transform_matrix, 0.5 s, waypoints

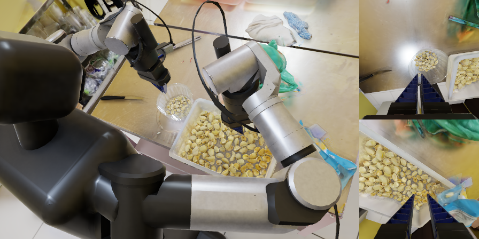R 306 -268 94, 0 0 -100, 60 -80 0, 35. L 333 57 104, 1 -6 -100, -7 -100 6, 10. Camera 29 -436 814, 27 46 -85, 48 -83 -29
right matrix: 0.799 0.601 0.003 0.306 0.601 -0.799 -0.002 -0.268 0.001 0.003 -1.000 0.094; gripper: 0.035
left matrix: 0.997 -0.071 0.010 0.333 -0.070 -0.996 -0.060 0.057 0.014 0.059 -0.998 0.104; gripper: 0.010

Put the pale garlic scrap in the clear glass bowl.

left matrix: 1.000 -0.001 0.008 0.327 -0.001 -0.998 -0.065 0.037 0.008 0.065 -0.998 0.045; gripper: 0.000
